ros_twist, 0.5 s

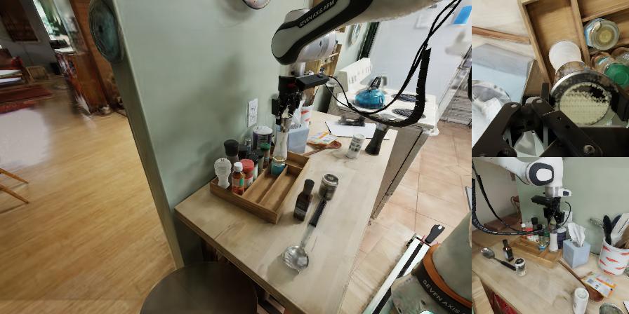R 580 -92 212, -3 0 -100, -6 100 0, 66. Camera 105 481 533, 67 -48 -57, -58 -81 0

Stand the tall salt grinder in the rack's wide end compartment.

twist: {linear: {x: 0.001, y: 0.000, z: -0.029}, angular: {x: 0.00, y: 0.00, z: 0.00}}
gripper: {position: 0.025}
